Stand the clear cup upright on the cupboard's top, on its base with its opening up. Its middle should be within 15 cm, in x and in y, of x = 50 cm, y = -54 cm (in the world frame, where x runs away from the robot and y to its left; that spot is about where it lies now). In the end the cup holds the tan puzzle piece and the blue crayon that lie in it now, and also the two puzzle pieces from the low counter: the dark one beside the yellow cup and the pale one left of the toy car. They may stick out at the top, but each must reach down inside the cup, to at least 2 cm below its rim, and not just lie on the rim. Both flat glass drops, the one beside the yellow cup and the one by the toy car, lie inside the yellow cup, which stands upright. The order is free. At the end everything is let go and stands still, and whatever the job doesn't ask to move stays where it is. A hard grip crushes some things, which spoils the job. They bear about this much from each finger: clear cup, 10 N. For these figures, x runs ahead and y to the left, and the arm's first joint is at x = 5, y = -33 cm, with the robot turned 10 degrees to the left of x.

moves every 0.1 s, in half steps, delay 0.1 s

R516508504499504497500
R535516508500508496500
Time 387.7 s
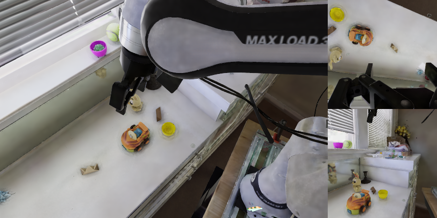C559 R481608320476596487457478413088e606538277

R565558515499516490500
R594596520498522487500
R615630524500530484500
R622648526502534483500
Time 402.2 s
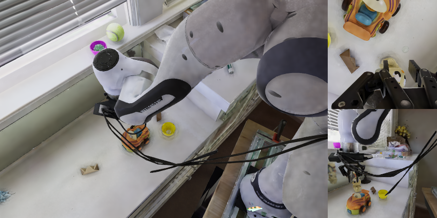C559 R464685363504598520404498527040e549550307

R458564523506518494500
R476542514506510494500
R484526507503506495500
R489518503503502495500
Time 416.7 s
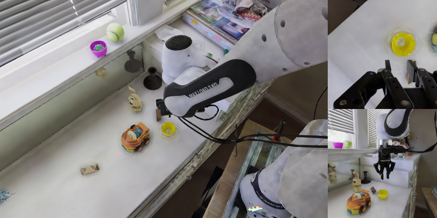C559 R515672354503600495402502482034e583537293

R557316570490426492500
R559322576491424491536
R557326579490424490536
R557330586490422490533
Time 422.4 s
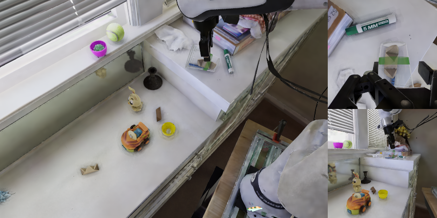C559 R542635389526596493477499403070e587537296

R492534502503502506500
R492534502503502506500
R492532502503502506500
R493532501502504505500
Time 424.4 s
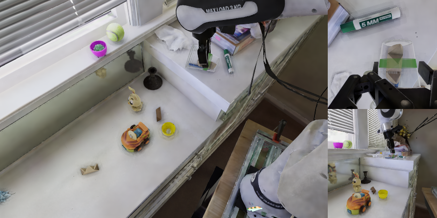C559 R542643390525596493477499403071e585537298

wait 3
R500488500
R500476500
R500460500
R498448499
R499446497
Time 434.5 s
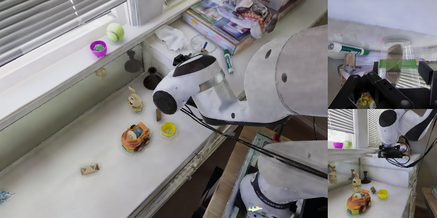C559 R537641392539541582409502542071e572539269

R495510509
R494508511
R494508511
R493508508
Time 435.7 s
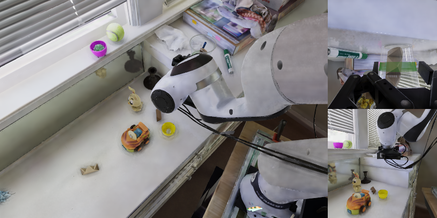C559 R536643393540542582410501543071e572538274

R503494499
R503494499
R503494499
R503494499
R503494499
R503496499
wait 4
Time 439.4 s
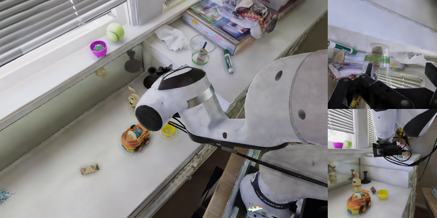C559 R518639375529547583404517523088e577540263

R426534418452446462500
R428538424451446461500
R427540426451446461500
R422544425451446461500
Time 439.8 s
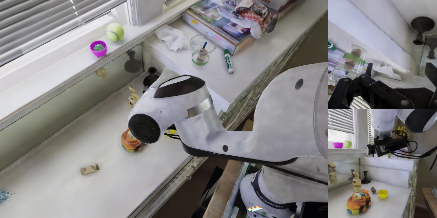C559 R507642365518558579407535495088e581539262

R419550428449446460500
R416552429447446459500
R415556430445446458460
R414558432444446460460
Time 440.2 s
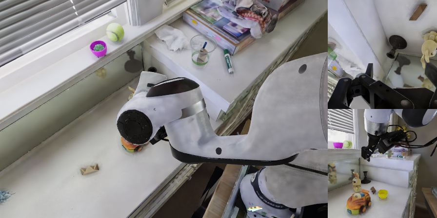C559 R495646355510571570421548462087e581538268

R414560432445444458460
R416560433445446458469
R417562431446446457478
R417562431447446455488
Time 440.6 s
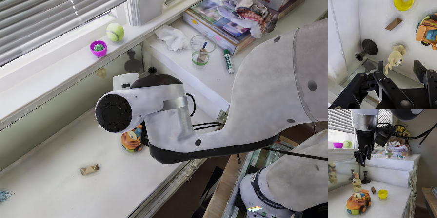C559 R481653344506585552450548428046e575538281

R416564429447446455500
R414566428445446454500
R411570426445446454500
R408572422445446454500
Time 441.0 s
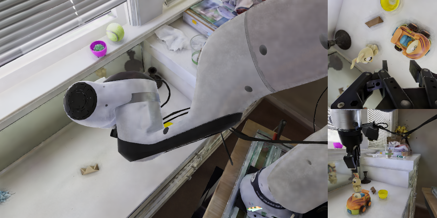C559 R469659335512593536484538409043e565541295

R404576417445446454500
R401578414444446453500
R391586408449452456500
R382594403452458458500
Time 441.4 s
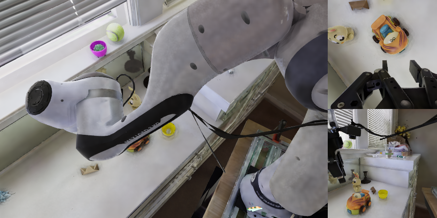C559 R457666326521595523513520403043e551550308

R377606400465474469500
R374616406478486479500
R392616422488494484500
R412608440496496486500
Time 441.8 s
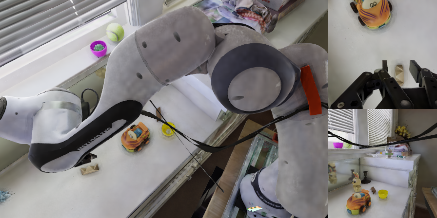C559 R437679310529595510529501404043e531570313

R442590464500498488500
R465574481501500489500
R487550495503502490500
R499534502502502492500
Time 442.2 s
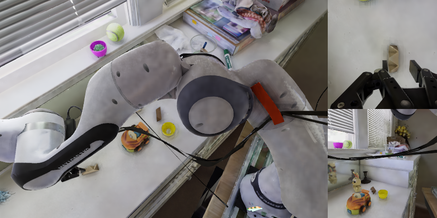C559 R428689304530595508529499404043e521582311

R507522504502500492500
R511518504505500491500
R515518501505500491500
R516520500503498490500
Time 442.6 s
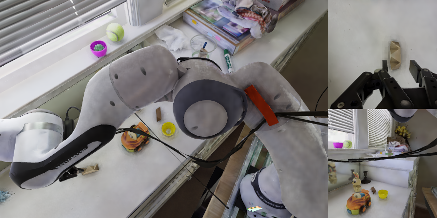C559 R428689305530595508529499404043e520584311

R513520498502498492500
R505514498
R503508499
hold
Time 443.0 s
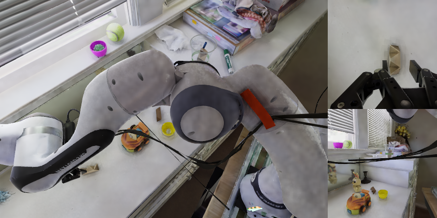C559 R429692305533594510529499404043e519585310

R499496502
R499496502
hold
hold
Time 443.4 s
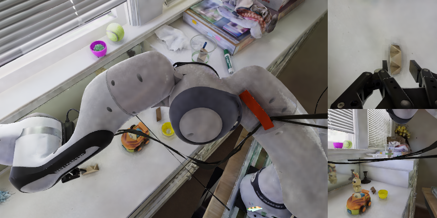C559 R429692305533594510529499404043e518586309

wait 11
R504514497
R501530498
R499546497
R496558498501498503500
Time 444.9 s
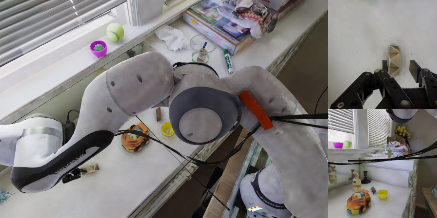C559 R430694305535593509529498404043e518587309

R491556500
R488550500
R486538501504498505500
R485528503504498505500
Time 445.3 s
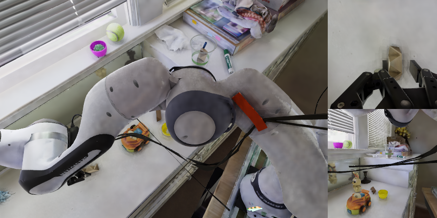C559 R431701304536593508529497404043e517590310

R484520505504498505500
R481516506503498506500
R480512507503498506500
R480508507503498506500
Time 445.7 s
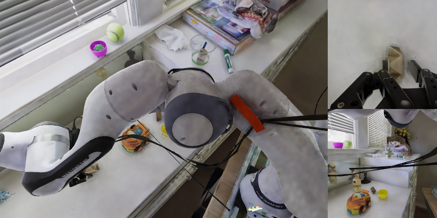C559 R431703304536593508530497405043e516591310

R481508506503498506500
R481506506503498506500
R481506506503498506500
R484506507504498505500
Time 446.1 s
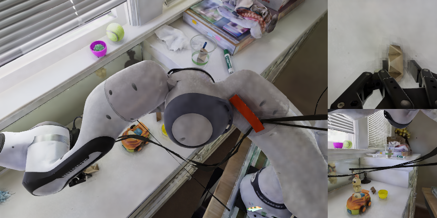C559 R431703304535593508530497405043e516591310

R488504505
R492504502
R495502502
hold
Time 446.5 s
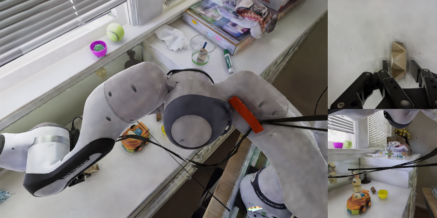C559 R429704304533594510531499405043e516591309

hold
hold
hold
hold
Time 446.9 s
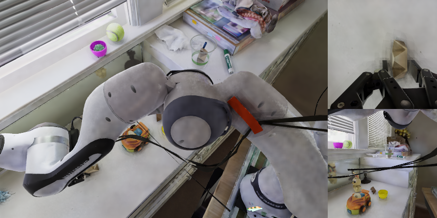C559 R429704305533594510531499405043e516592309

hold
R503498499500502500460
R503498499500502500460
R503498499500502500460
R503498499500502500469
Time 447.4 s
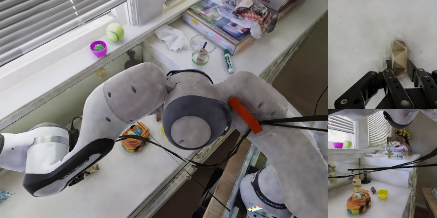C559 R429704305533594510531499405026e516592309

R503498499500500500479
R503498499500500500479
R503500499500500500479
hold
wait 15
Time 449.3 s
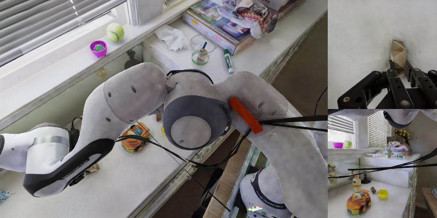C559 R429704304533594510531500405021e516591309

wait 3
R503468504
R506438506
R529392525500502500490
R557354543500504500490
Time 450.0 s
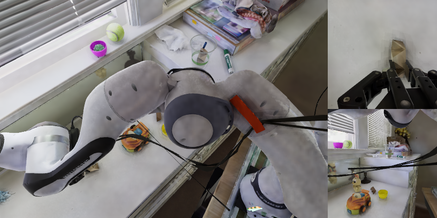C559 R429702305532594511531500405021e518588310

R589334563509522505490
R613328576515540510490
R630338583523556517490
R637350582529564523490
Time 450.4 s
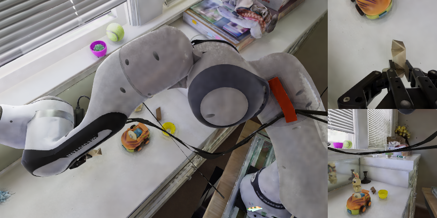C559 R439678318529595511515507401021e531569312

R638362581531568526490
R635370579533570527490
R630376579532570529490
R624378577534570530490
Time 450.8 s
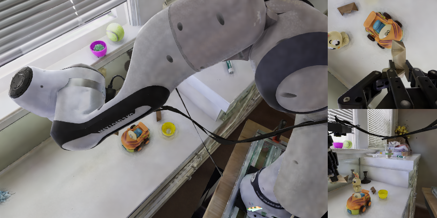C559 R457660332523596518478523405021e552549306

R618380576533570532490
R613382573533570532490
R606386572532570533490
R605388571532570533490
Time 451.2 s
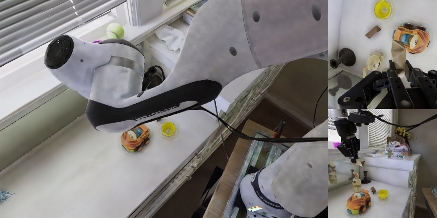C559 R476646346519594528442533425021e569539293

R600392571534568534490
R599394573534568534490
R598396575534568534490
R598396579534566534490
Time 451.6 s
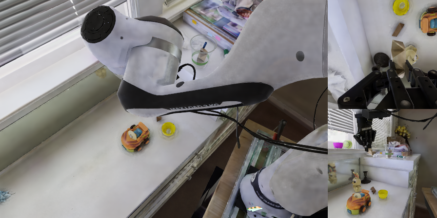C559 R493633359518591537415533459021e582537280

R600398584535566533490
R603398591535566531490
R606400597535566531490
R610402604536564529490
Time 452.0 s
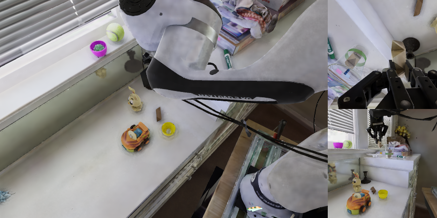C559 R510623371519588544403524493021e589537271

R609414605535560528490
R609424605534556526490
R590446590527546522490
R573462579523538517490
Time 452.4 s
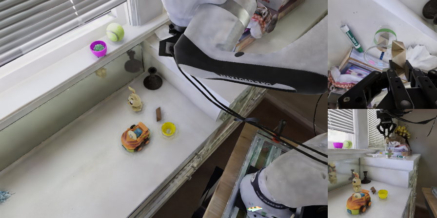C559 R532613388524583551406508532021e591538264

R542476557517524511490
R521482541514516508490
R499480527509506505490
R488478518507500504490
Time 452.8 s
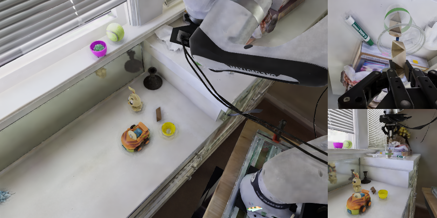C559 R540614394527581552411501545021e590539264

R481474514505496503490
R481472514504496500490
R481470514
R481470514
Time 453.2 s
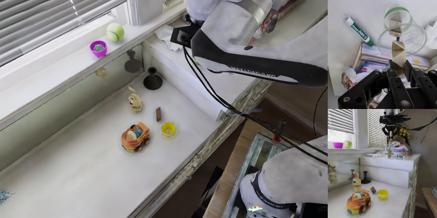C559 R540614394527581553411500545021e590539263

R482472513
R484478509
R488488505
R492498502
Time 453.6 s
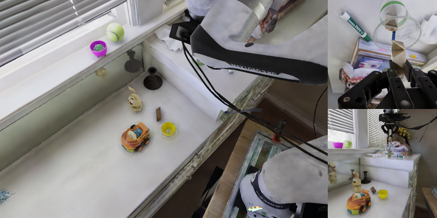C559 R539611396526579555410498544021e590539264

R496504500
R498506499
R498506499
R501504498
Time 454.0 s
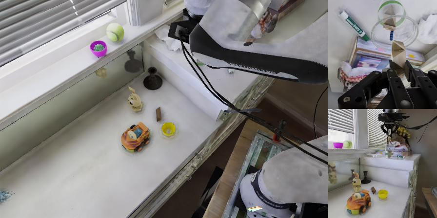C559 R538611396526580555410499544021e590538264

hold
hold
hold
hold
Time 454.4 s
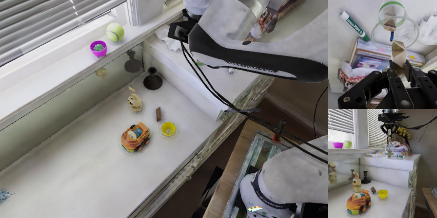C559 R538611396526580554410500544021e589538265

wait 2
R501504498
R503510499
R503516499
R503522499
R503526499
R503528499
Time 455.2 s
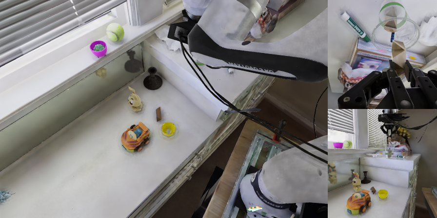C559 R538612396527580554410501544021e589538265

R501528498
R500528500
R497530501504500505490
R496530503504500505490
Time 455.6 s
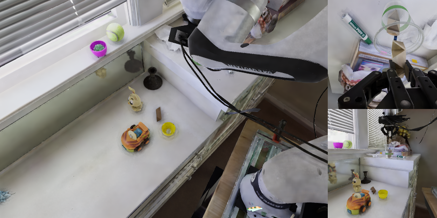C559 R539615396528580553410503543021e589538266

R496530503506502506490
R496530503506502506490
R496526503506502506490
R497526501503502506490
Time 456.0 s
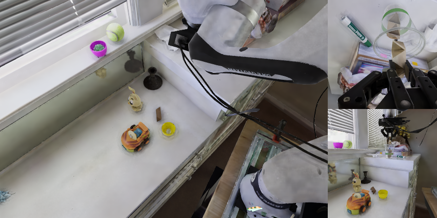C559 R539618396528580553410503543021e589538267

R499526502503502506490
R498526504504502505490
R498528504506502506490
R498530504506502506490
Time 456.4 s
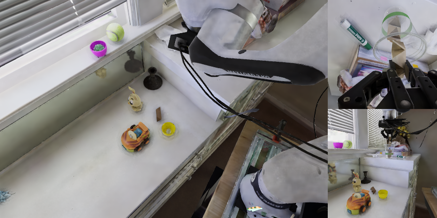C559 R539620395528580553410503543021e589538267

R498530504506502506490
R500528504506502506490
R500526504503502506490
R502526505503502506490
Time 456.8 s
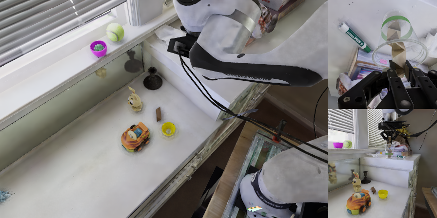C559 R538623395528580553410503543021e588537268

R502528505504502505490
R502528505506502506490
R502528505506502506490
R502528505506502506490
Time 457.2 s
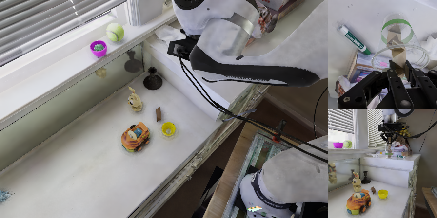C559 R538626395528580553410503543021e588537269

R502522505505502507490
R500516504503502506490
R500512504504502505490
R500510504504502505490
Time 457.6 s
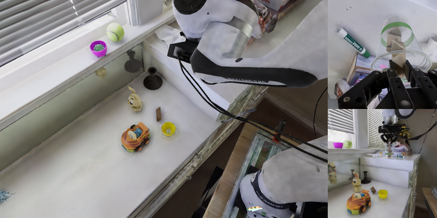C559 R538628395528580553410503543021e587537270

R500508504504502505490
R503508504506502506490
R503508504504502505490
R504506502
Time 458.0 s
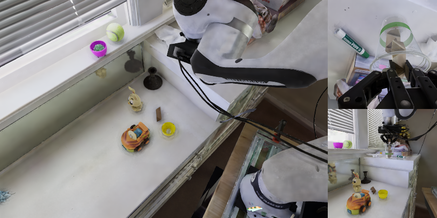C559 R538628396527580554410501544021e587537270

hold
hold
R501496498
R501496498
